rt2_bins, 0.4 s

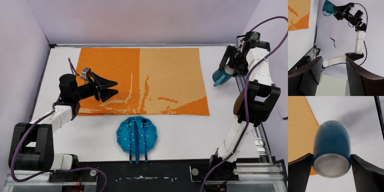R 448 -412 160, 43 0 -90, -40 -90 -19, 69. L 315 126 224, 50 -86 -15, 21 -5 98, 43. Camera -168 11 964, 51 -1 -86, -1 -100 1

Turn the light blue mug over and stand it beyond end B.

0 132 114 104 117 134 129 171 128 128 128 128 128 128 126
